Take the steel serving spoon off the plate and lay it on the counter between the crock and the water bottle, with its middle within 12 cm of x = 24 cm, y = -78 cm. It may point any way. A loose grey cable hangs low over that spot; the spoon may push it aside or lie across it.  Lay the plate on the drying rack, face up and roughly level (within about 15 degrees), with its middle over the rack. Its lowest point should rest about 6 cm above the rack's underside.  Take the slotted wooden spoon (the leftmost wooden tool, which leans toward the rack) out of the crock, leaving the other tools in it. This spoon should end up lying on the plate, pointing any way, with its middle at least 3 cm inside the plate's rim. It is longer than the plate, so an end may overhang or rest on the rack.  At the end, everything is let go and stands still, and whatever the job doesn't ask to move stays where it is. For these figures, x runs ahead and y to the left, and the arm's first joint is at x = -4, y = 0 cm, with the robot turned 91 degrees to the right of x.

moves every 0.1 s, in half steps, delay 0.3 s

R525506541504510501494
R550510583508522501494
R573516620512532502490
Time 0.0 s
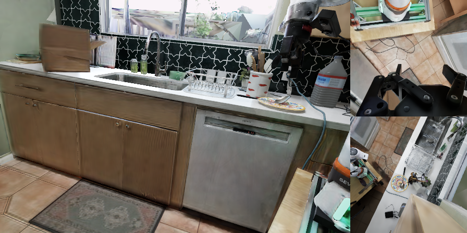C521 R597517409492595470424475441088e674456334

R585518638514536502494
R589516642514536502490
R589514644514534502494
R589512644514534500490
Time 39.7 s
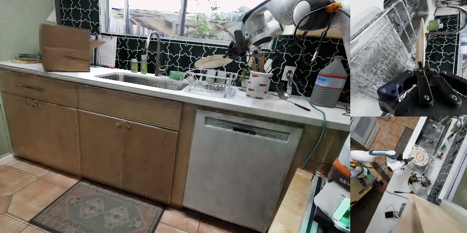C521 R581509570444552565477415548006e616462412

R501498496
R501498496
R501500496
R501500496
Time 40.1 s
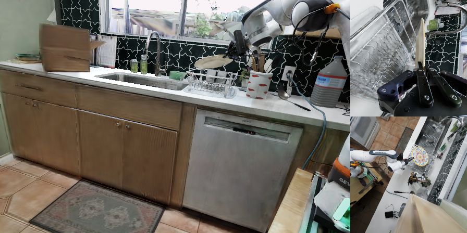C521 R581509571444552565477415548006e615463412

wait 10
R499498496
R498496498
R500498498
hold
hold
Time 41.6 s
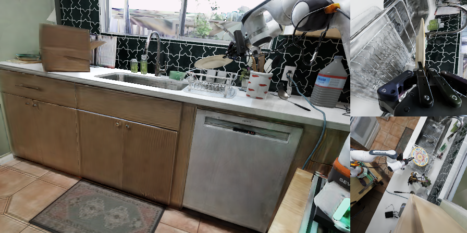C521 R580509570444552565477416549006e615463412

hold
hold
hold
hold
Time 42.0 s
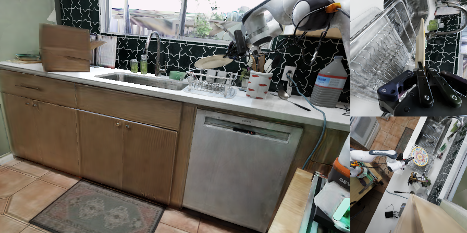C521 R581509570444552565478416549006e615463412

R498528504
R497558506
R497582506
R497596510
R500596512
R502588516
R504568517
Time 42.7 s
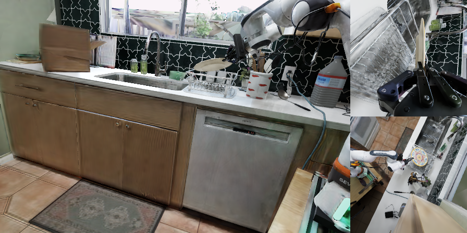C521 R580516569444553564478416549006e615463412

R506550517
R506532515495500495493
R507524511485500492493
R507528507475500487493
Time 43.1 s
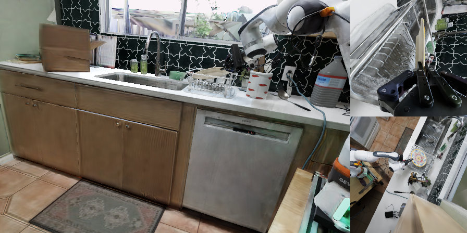C521 R580529568445553564477416550006e613466415

R510538501468500486493
R510550499464500483493
R510558497462500483493
R510566497460500481492
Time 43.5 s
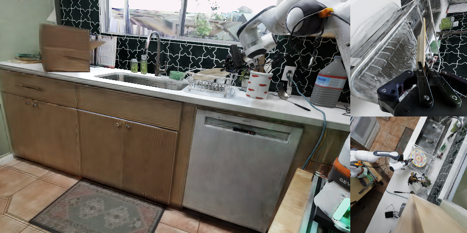C521 R580530568446557562475419553007e613466415

R511574495458500479492
R511582493458500479491
R511586491460500479490
R511586493464500481489
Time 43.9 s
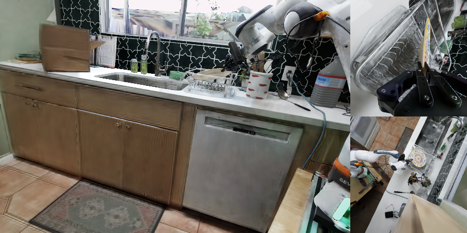C521 R581531567450570552470430565009e612468416

R511584495466500482488
R511584495468500482487
R513582496468498482486
R513580494470498482490
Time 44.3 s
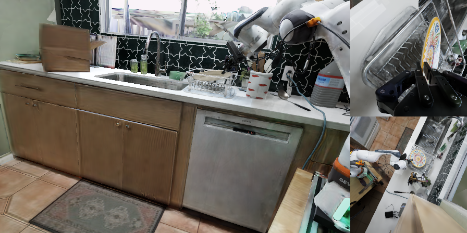C521 R581534566454579542466441574013e611471419

R513574496476500485490
R513570496479500487490
R511568495481500488490
R511568495483502490490
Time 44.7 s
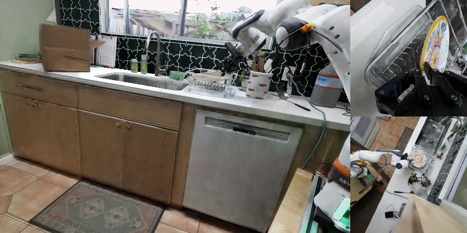C521 R582537565458584535463449578016e611475422

R511568495483502490490
R511568495485502490490
R511568495485502490490
R511568495485502490490
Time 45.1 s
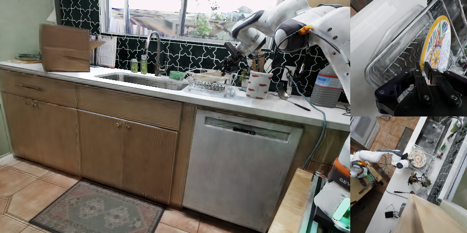C521 R582537565458585533463451579016e611476423

R511586495485502490490
R511602495485502490490
R511612495485502490490
R511618495485502492490
R508606497487500492490
R506588497489500495481
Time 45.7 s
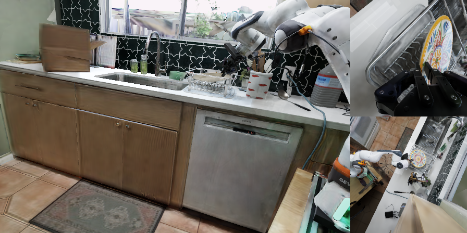C521 R582539565459585532462452579017e611477424

R504574497491500495480
R502566496491500495480
R502550498490500497514
R502534498490500497505
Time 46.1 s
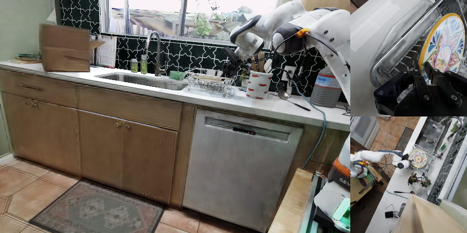C521 R583545565461587531462454580020e610478425

R500518502490500497517
R499504504490500497516
R501498508492500497509
R503500508492500497500
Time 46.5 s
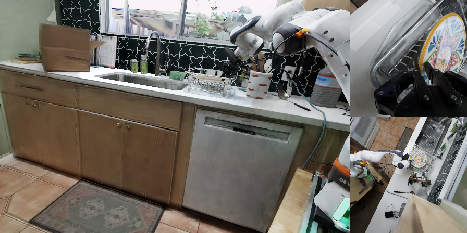C521 R583545565461587531462454580023e610479425

R510500503492502497500
R516498498490502497500
R526482489490502497500
R533464480490500497500
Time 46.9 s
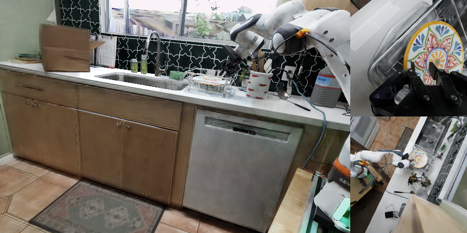C521 R582541565460587531461454580036e611478425

R544436467495496491500
R554416458498492484500
R556420453504482472500
R553432448509474463500
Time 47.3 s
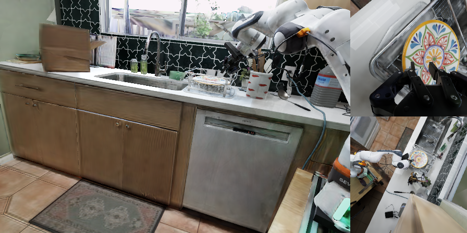C521 R584536565462587531461454580036e612477424

R547456447514466453500
R545474447519462448500
R546482453523460444500
R546484455525458443500
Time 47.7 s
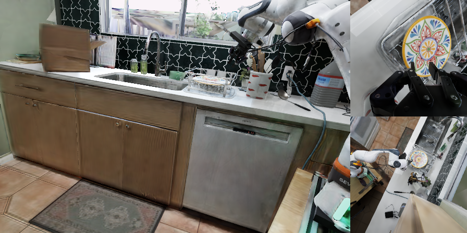C521 R592521563469589534451455575036e614470420

R548486458525456443500
R550484458525456443500
R553486462523454442500
R553486464523454442500
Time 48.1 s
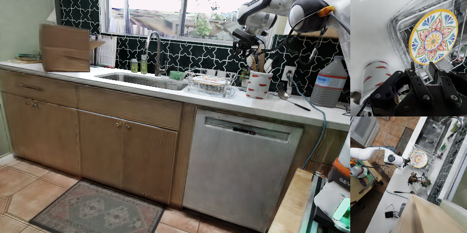C521 R600512558491589544424465555036e612461408

R554488471525454443500
R555488477525454443500
R557492483525454443500
R558492489525454443500
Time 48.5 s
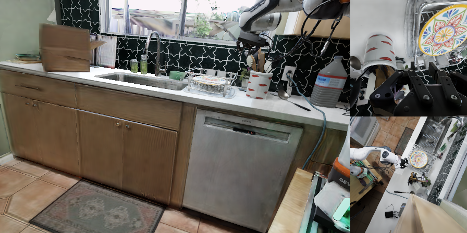C521 R608506555507581558407484534036e615455398

R559492495525454443500
R558490501525454443500
R552488505523458448500
R546488506520464452500
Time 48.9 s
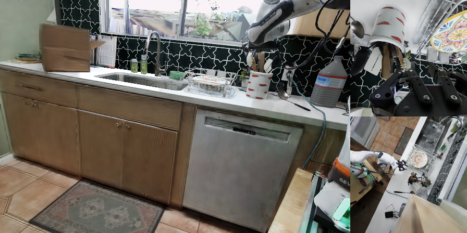C521 R617504554516567572401510512036e619450392

R533486506515472462500
R525484507512480467500
R517484510509486473500
R511486511509492479500
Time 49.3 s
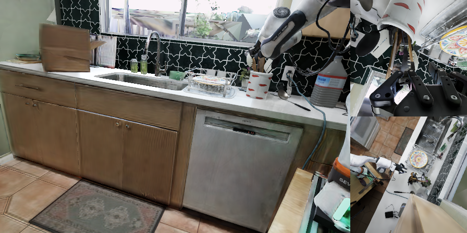C521 R625503554514554583405532495036e622449391

R507486511506496483500
R505488511504498484500
R505486511502498486500
R505486511502500488500
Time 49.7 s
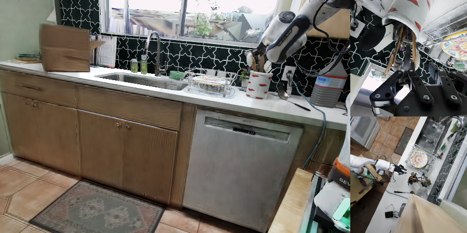C521 R628503554512549586409539490036e622449391

R507484511503500490500
R505486511503500492500
R503490508
R499494504
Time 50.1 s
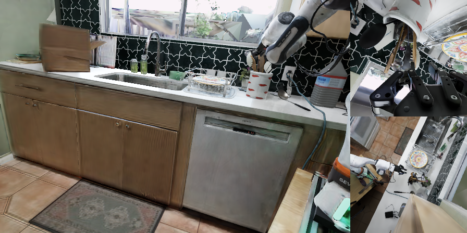C521 R628503554513549586410542490036e621450392

hold
hold
hold
hold
